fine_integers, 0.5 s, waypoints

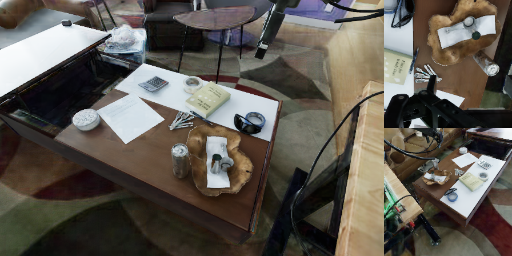R 467 -1 423, 7 19 -98, -29 94 16, 88. Camera 329 501 674, 37 -54 -76, -81 -59 2
46653,-137,42259,-4384,29995,2703,8768

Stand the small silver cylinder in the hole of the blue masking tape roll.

46564,10736,24034,-7096,30611,1578,8769
